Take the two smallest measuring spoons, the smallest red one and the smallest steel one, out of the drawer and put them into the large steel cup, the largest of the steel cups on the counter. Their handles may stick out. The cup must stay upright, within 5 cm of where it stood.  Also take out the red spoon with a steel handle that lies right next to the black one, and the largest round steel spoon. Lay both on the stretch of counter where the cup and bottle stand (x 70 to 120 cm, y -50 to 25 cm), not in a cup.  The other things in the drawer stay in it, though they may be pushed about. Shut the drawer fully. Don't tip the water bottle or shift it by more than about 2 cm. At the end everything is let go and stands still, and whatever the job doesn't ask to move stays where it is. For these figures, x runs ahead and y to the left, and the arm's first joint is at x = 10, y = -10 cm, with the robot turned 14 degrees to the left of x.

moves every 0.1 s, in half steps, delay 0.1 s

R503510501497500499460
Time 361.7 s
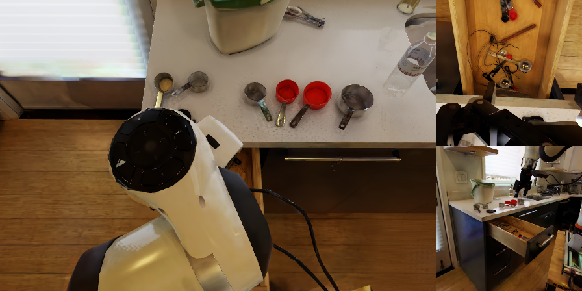C564 R490640289503598521400503497088e541548170

R504522502493498500460
R511554507485496498460
R517582513475494497460
R525620522462490495460
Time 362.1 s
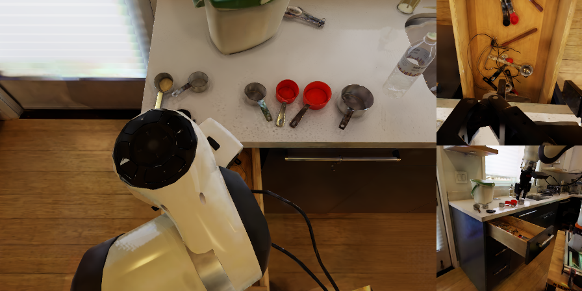C564 R491645288504599516400505496057e539547176

R531648530454488493465
R530666540447486495475
R528674549445484494484
R525674548445484494494
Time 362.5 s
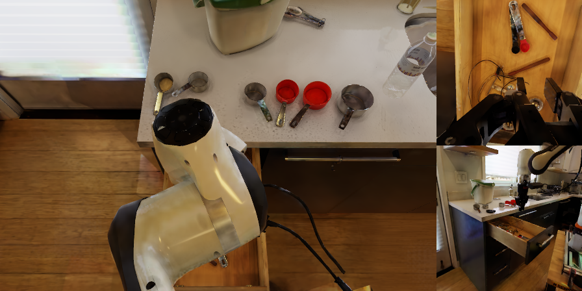C564 R497667288507599493401506490022e535545197

R525674544446484493500
R522660531451486493500
R520646521454486493500
R517618513461488494500
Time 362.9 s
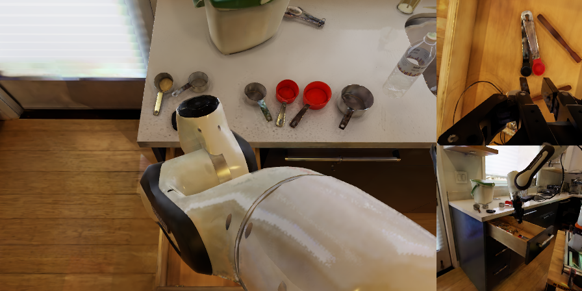C564 R501692290511594469402505482022e530550226

R515596509468490494500
R512564509476492496500
R511540510483494496500
R508518514491496496500
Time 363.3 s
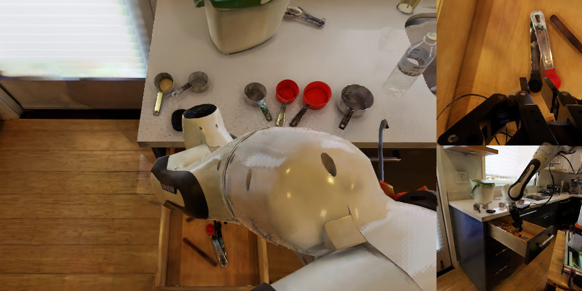C564 R503706289514589457402504478022e528558241

R508502514494496499500
R508496514
R510492513
R509494511
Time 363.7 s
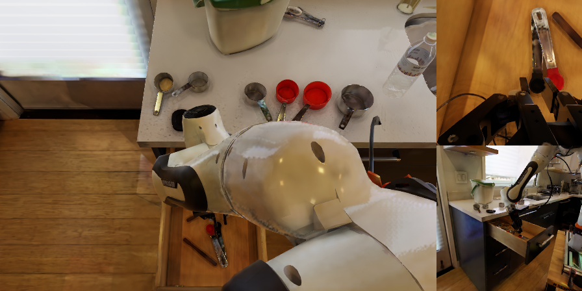C564 R503707289514589456403504478022e527560244

R509494511
R508496509
R504498507
R502502503
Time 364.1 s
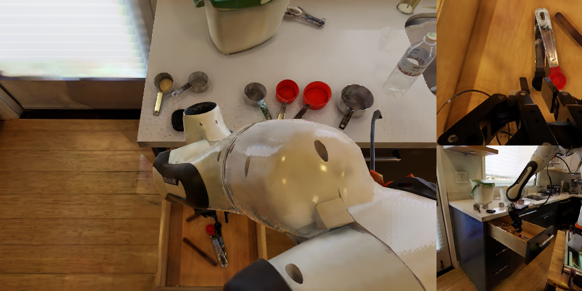C564 R504706290515588455403504477022e528560244

hold
hold
hold
hold
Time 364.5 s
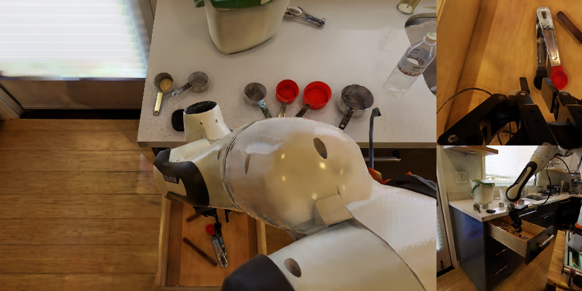C564 R504706290515588455403504477022e528560245

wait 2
R500506496
R502514492
R503520489
R503524486
R502524487
R501524490
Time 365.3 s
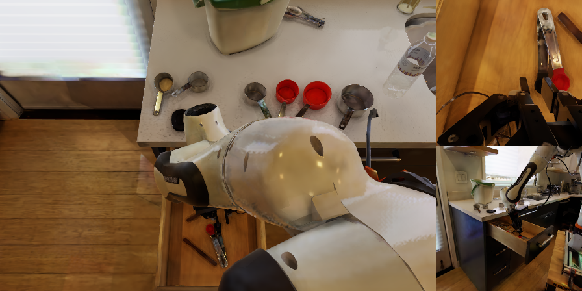C564 R504708289515587454403504476022e527561246

R502520492
R502518492
R502516492
R503514493
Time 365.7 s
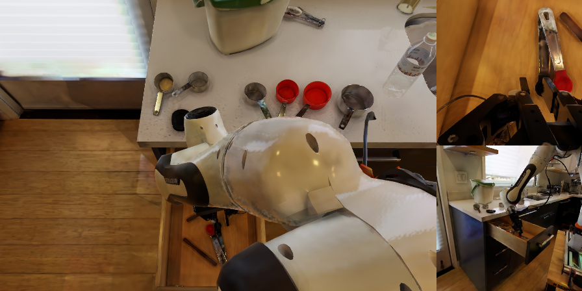C564 R504710288515587453403504476022e527562247

R501510494
R501510494
R507508496
R511508495
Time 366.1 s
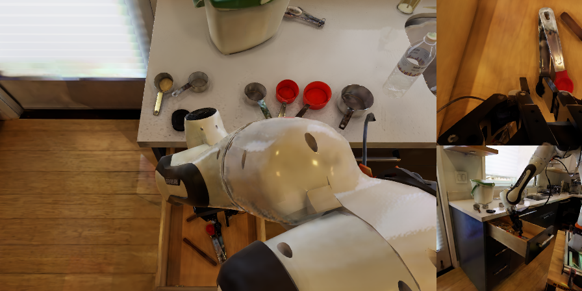C564 R504711288515587454403504476022e527562247

R526506496
R536502497
R539500499
R541498498
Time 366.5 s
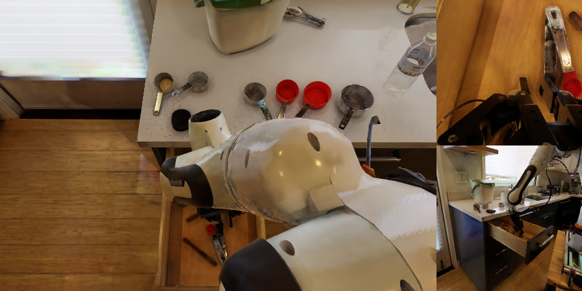C564 R508712288515587454403505476022e528562247

R533498496
R525496494
R515496493
R510496494
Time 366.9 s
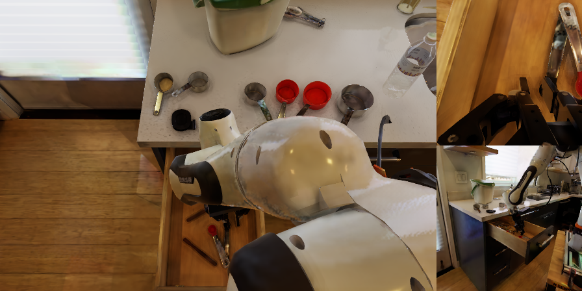C564 R512712289515587453403504477022e529562247

R506484494
R502472496
R492462491515496505508
R479456482524492509508
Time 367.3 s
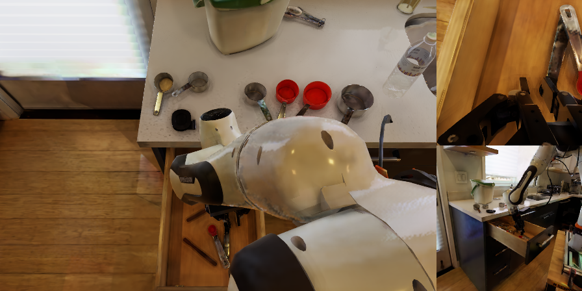C564 R512711290515588455403504476024e529561245

R467466469537486515506
R456476456544484518500
R455484446548482520500
R457488442548482520500
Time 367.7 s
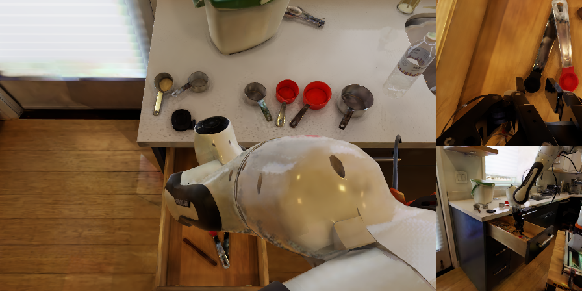C564 R505709288511596473405502470030e529555238

R464490445545484519500
R469490451542486519500
R480488460533488515500
R490486469525492510500
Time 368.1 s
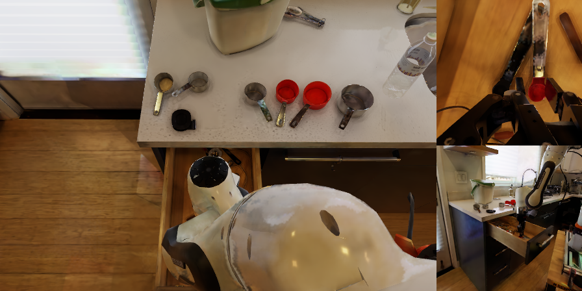C564 R499710283503600493407500462030e529551230

R497486480515494505500
R501486490511498503500
R501486494508500502500
R501486494506502501500
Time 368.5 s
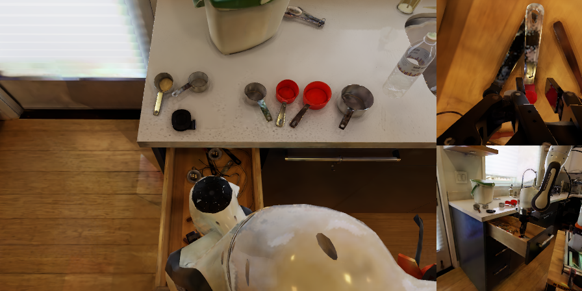C564 R498710281501600498409500460030e529550227

R503488493
R503488493
R503490493
R501492494
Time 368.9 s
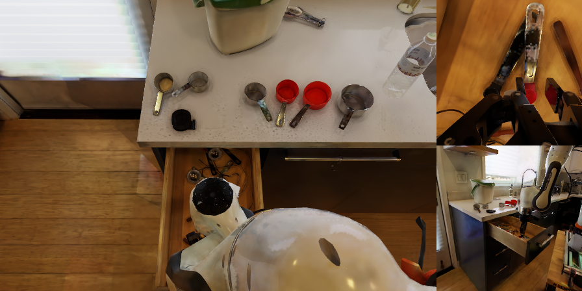C564 R498709281500600499409500460030e529550226

R500494496
R498498497
hold
hold
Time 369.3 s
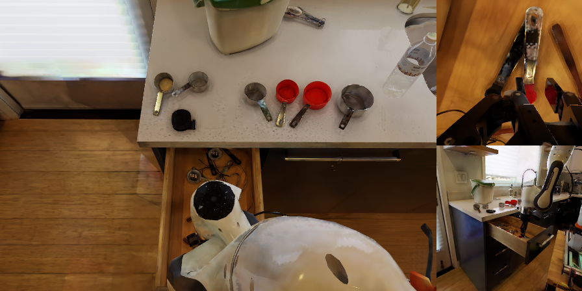C564 R499708280500600500408501460030e529549224

R498502501
R498502501
R498502501
hold
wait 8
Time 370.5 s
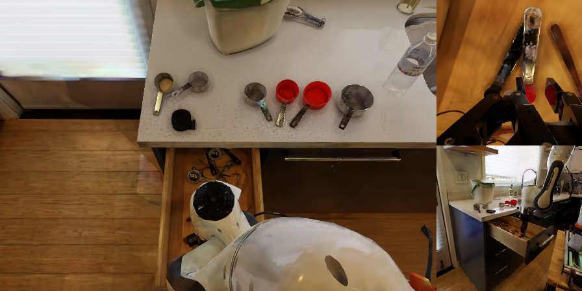C564 R499708280500600500408500461030e529549225

hold
R501512502
R500522500
R500528500500498500500
R503530501
R505528504
R504522507
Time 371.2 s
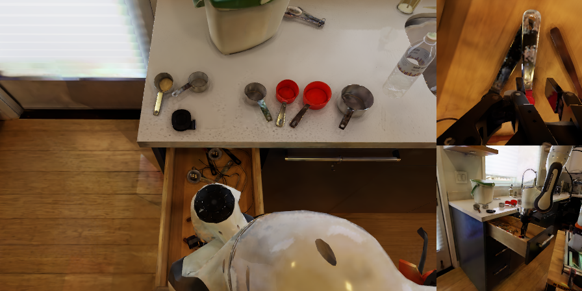C564 R498711279500600500408500461030e529550227

R503518508
R501516509
R500516507
R501516506
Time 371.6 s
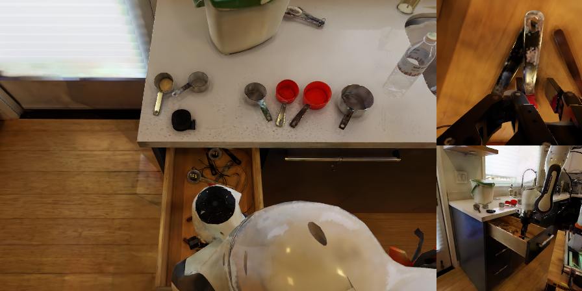C564 R498713279500600500408500461030e528552230

R503512508
R503510508
R503506508
R503504508
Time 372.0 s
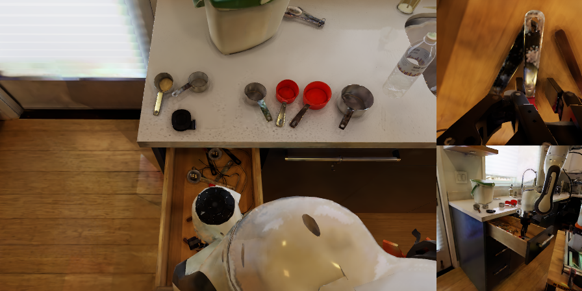C564 R498715279500600499408499461030e528552231

R503504508
R504504507
R503504505502498499470
R502504503500498500470
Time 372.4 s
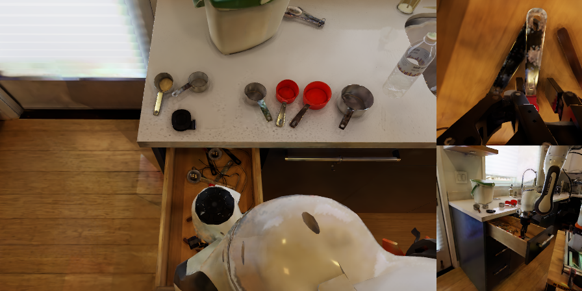C564 R499715280500600500408500460028e528552231

R500504500500498500472
R500500500500500500500
R500500500500500500505
R500500500500500500505
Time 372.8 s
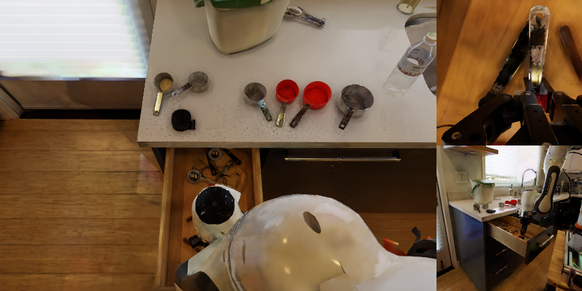C564 R499714280500600501408500460014e528552231

R500500500500500500505
hold
hold
R501502497500500500511
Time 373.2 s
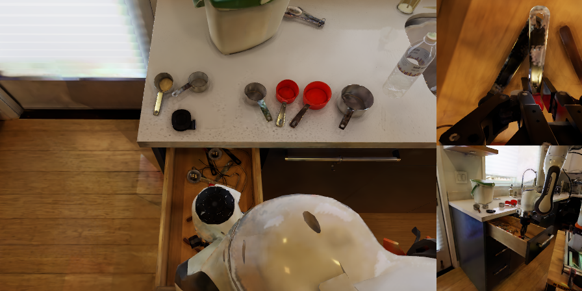C564 R499714280500600501408500460019e528552231

R500502496498500501511
R500502496498500501509
R500502496
hold
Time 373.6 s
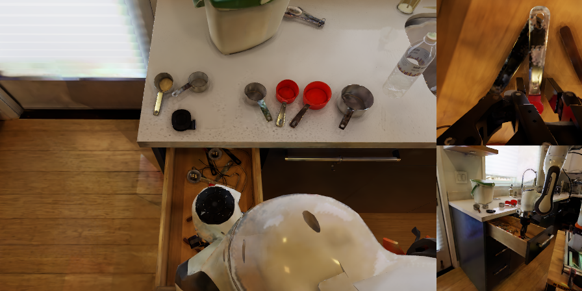C564 R499715280500600501408500460030e528552232

hold
R501502497498500501470
R501502497498500501470
R501502497498500501472
R501504494498500501483
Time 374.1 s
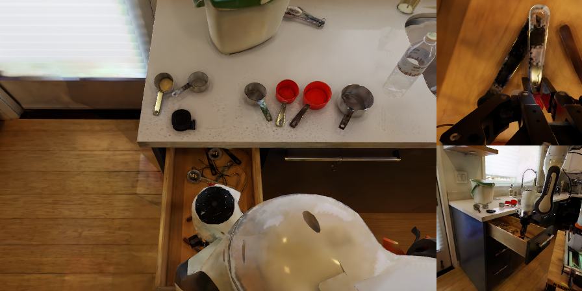C564 R499714280500600501408500460014e528552232

R501504494498500501486
R501504494498500501486
R501504494498500501486
R501504494
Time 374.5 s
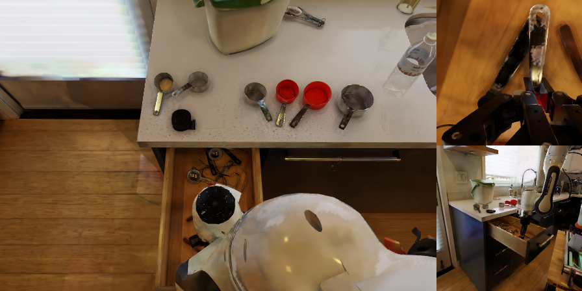C564 R499714280500600501408500461014e528552232

R501504494
R501504494
R501504494
R501504494
R501504494
R501496494
R501488494
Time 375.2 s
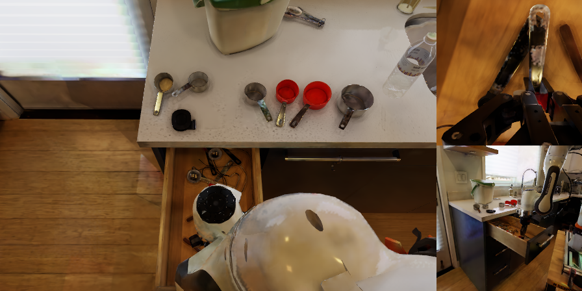C564 R499714280499600501408500461014e528552232

R501466494
R501444494
R507428496
R509416499
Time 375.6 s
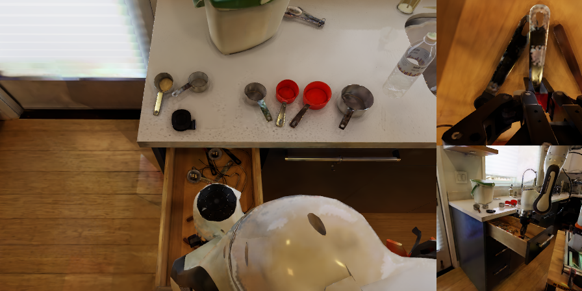C564 R497712280498600499408497461014e529551229

R512422497504496495490
R513434494504496495490
R514454489
R516468488
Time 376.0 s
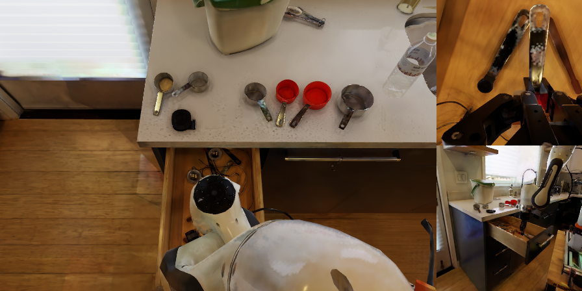C564 R497705281498600500408499460014e530548222

R514476489
R513478490
R511478491
R511478491
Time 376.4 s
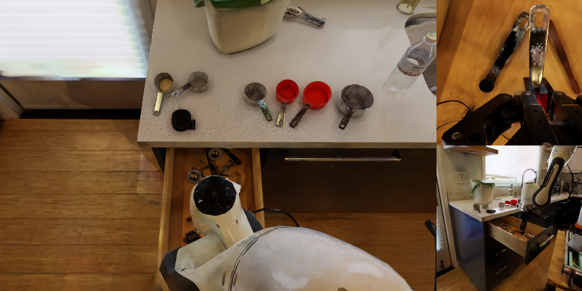C564 R498704280499600500408499460014e530548219

R510480494
R507482496
R503488498
R499494498
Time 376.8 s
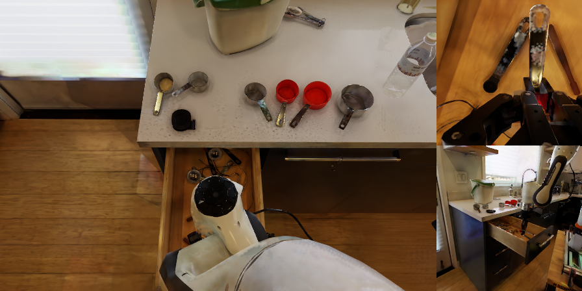C564 R499702280500600500409500460014e530547216

hold
R496504500
R496506500
R496506500
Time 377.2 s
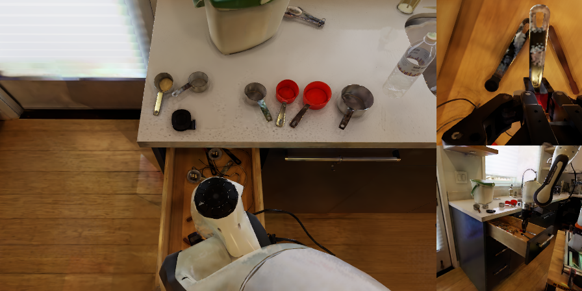C564 R499701279500600501409500459014e530546214

R497506502
R497506502
R497506502
R497506502
R498504504
R498504504
R499502506
R497500507
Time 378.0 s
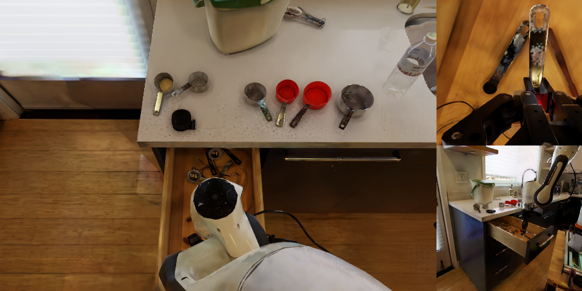C564 R499702279500600500409500459014e530546215

R498500508
R499500506
R500500504
hold
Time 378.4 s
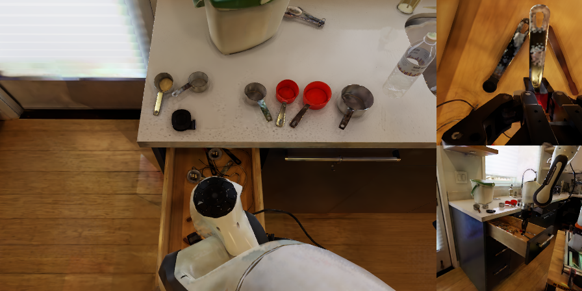C564 R499702279500600500409500459014e530547215

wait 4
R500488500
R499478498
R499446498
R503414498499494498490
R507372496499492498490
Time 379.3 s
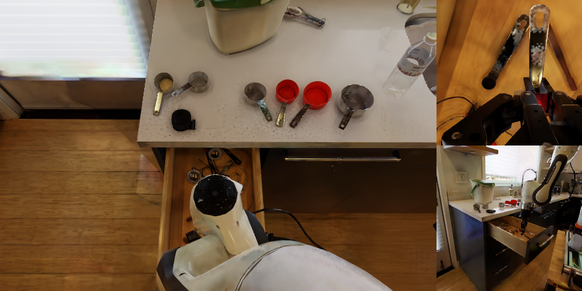C564 R498699280499600500408499460010e531546211

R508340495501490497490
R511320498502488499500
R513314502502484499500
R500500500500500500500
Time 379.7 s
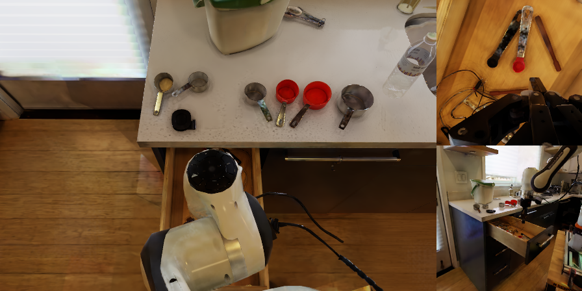C564 R497677283499600500410500456000e534544196

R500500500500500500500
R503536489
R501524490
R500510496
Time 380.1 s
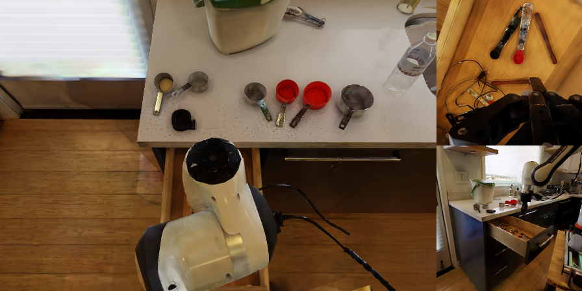C564 R498677283499600500410499456000e535544192

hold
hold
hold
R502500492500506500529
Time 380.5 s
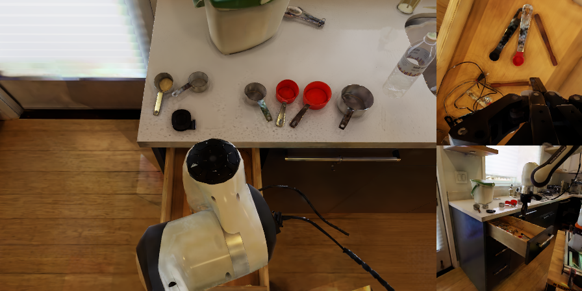C564 R497677283499600500410499456000e535544193

R505502485499510498529
R509528480501516497527
R514554473501520497518
R515594472501518497509
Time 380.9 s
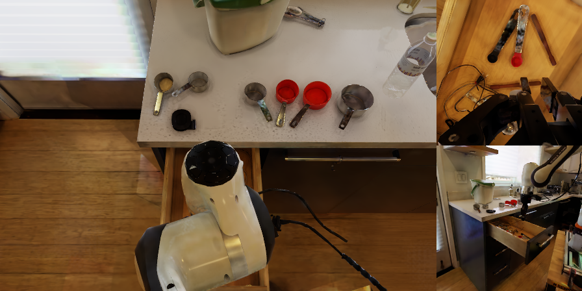C564 R497679282499600500408499461029e534544195

R517622475498516497500
R514632482498512497500
R511630488496508498500
R508612495
